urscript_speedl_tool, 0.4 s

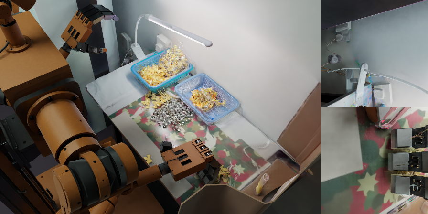R 124 1039 552, 1 100 -8, -89 4 46, 34, tips -131 -57 128, -133 -93 123, -111 -122 126, -91 -149 113. L -291 885 1194, 46 82 35, 1 -39 92, 121, tips -131 38 143, -217 178 106, -192 209 104, -161 232 94. Camera 1049, 0 76 65, 100 0 0

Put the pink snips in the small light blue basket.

speedl(in_tool([-0.002, 0.003, 0.004, 0.00, -0.01, 0.00]), a=5) # right
rq_move(212) # right
set_thumb([0.000, -0.006, -0.006]) # right
set_index([0.009, 0.009, -0.008]) # right
set_middle([0.040, 0.037, -0.017]) # right
set_ring([0.040, 0.040, -0.016]) # right
speedl(in_tool([0.000, 0.000, 0.000, 0.00, 0.00, 0.00]), a=5) # left
rq_move(0) # left
set_thumb([0.000, 0.000, 0.000]) # left
set_index([0.000, 0.000, 0.000]) # left
set_middle([0.000, 0.000, 0.000]) # left
set_ring([0.000, 0.000, 0.000]) # left
